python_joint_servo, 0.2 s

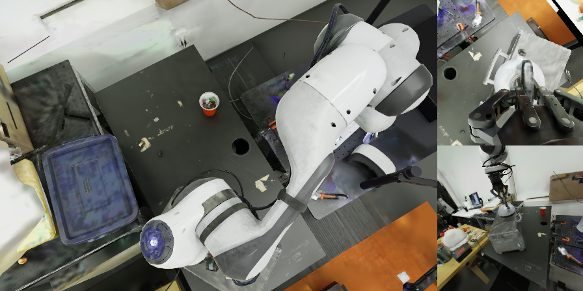R joints -1 12 13 -97 11 95 46, 537 166 374, -29 20 -94, 61 79 -1, 21. Camera 537 122 1187, -13 -23 -97, -87 50 0
arm.servo_j([-0.018, 0.217, 0.227, -1.688, 0.196, 1.660, 0.811])
arm.gripper.move(0.021)

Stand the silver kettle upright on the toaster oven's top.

arm.servo_j([0.027, 0.298, 0.255, -1.606, 0.182, 1.682, 0.847])
arm.gripper.move(0.000)
